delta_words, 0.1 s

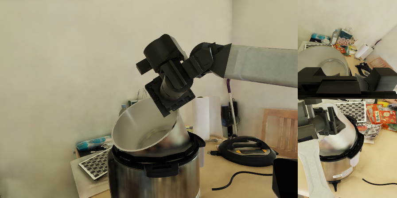R 73 100 500, -4 29 95, 87 -45 18, 51. Camera 434, -1 13 99, 100 6 0

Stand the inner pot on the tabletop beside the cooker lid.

R up 1 away 1 tipaway 0 open 1
